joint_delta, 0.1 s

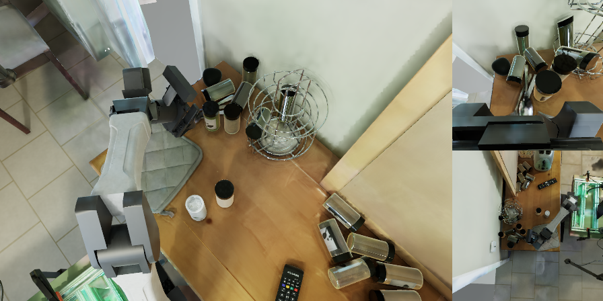R joints 57 122 102 -39 40 50, 346 377 32, 76 -1 -65, -6 -100 -6, 49. Camera 171 -14 732, 26 32 -91, 77 -64 -1

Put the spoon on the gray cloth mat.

R497505487530496489501
